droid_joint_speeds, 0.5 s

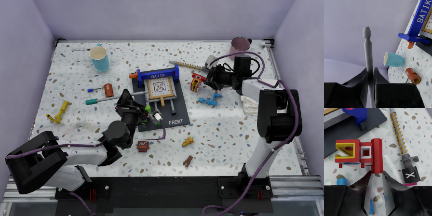R joints 1 107 62 3 -44 -46, 452 -190 75, 51 71 -48, 85 -48 21, 21. L joints -54 78 18 66 -42 81, 301 131 207, 98 -20 8, 3 -24 -97, 9. Camera -168 10 949, 48 0 -88, -1 -100 0

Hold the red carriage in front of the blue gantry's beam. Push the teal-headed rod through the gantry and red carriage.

[0.00, 0.00, 0.00, 0.00, 0.00, -0.01, 1.00, -0.01, 0.00, 0.00, -0.01, 0.01, 0.01, 1.00]
